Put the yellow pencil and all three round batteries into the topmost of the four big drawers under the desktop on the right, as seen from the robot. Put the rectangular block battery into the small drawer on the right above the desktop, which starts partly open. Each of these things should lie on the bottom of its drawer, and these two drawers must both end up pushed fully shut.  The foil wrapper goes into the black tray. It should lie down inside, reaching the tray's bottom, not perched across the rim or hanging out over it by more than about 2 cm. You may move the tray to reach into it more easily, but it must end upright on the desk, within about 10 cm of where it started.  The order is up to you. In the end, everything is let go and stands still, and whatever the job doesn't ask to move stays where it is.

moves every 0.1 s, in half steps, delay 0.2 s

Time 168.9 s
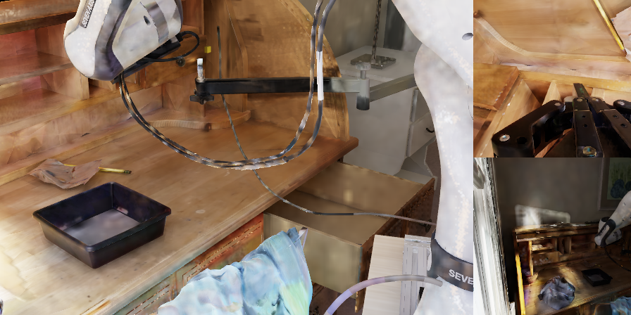C524 R436582526485575564424532444000e508490401

R465556492495506504500
R455564488495504504500
R467550493498504503500
R463554495500504504500
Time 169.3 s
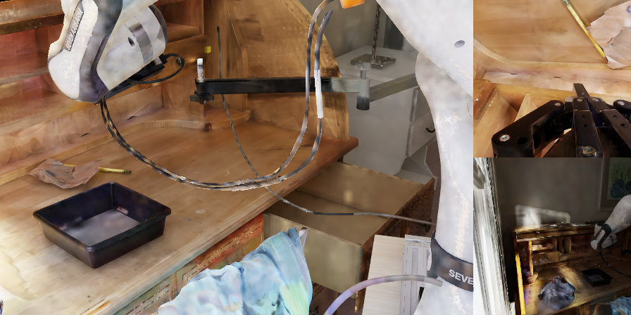C524 R429590522484577562423530444000e504496400

R459558498498504506500e474542519
R450564497499504509500e472550522
R462548504500502507500
R464544508503502507500
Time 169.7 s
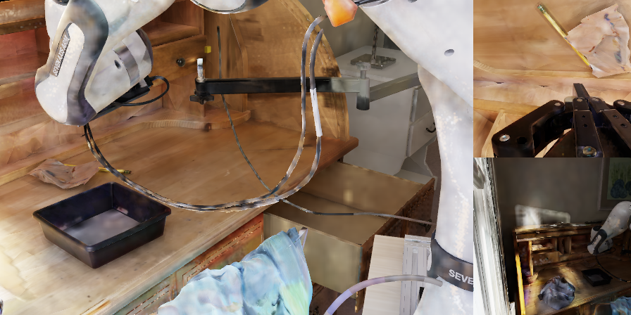C524 R423599519483578561422527444000e500502401

R467540510503502507500
R469538508503502507500
R470534510503500507500
R475528510503500507500
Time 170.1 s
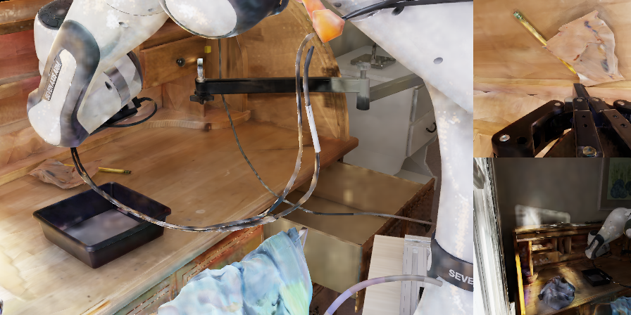C524 R418607518483578561421525445000e497507403

R479522510503500507500
R485516512503500507500
R488514511
R490512512
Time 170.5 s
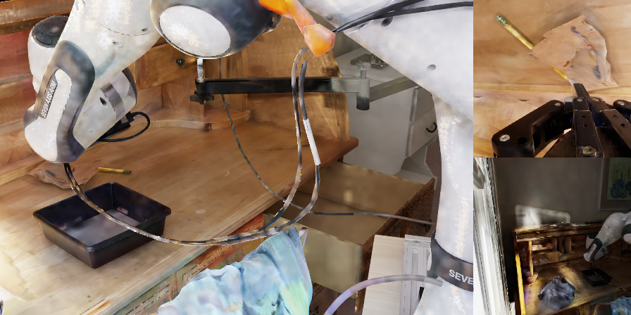C524 R415612518482577561420525445000e495512405

R490512512
R490510512
R492506512
R494500510
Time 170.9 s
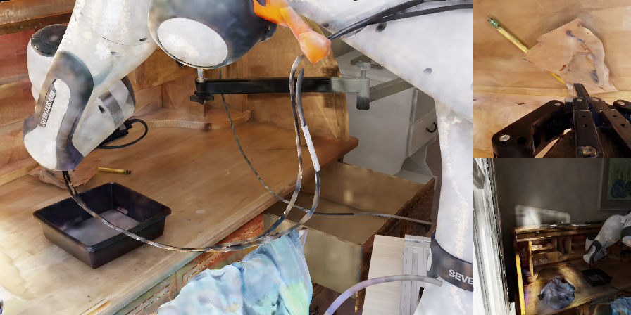C524 R414615519481577561420524445000e494514405

R496496510
R497494508
R498492506
R498492506
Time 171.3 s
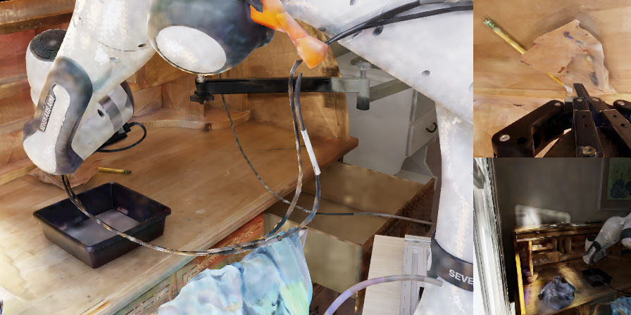C524 R413616519481577561420524445000e494516406

R501494506
R501496503
hold
hold
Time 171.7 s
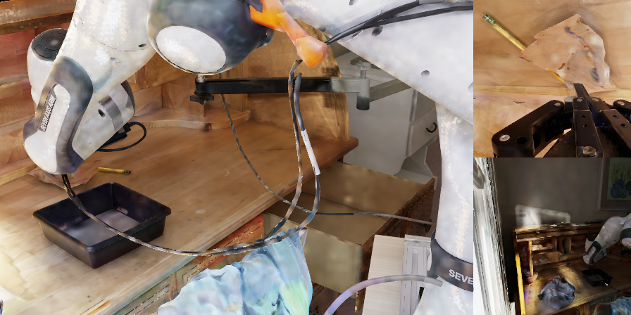C524 R413615520480576562420524445000e494516406

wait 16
R502504501
R501510503
R500514504
R498518506
R496522510
R497522512
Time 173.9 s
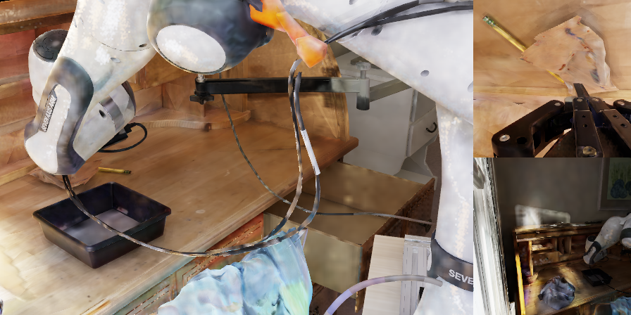C524 R413616520480576561420523445000e494516407

R495524516
R493526519
R490526520
R489528521
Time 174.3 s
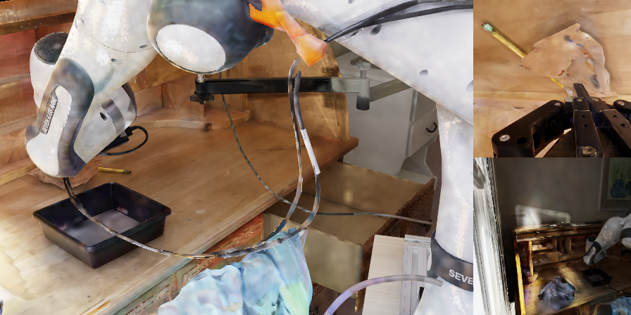C524 R414618520480577560420523445000e494516407

R486530522
R483528523
R482530524
R482530524
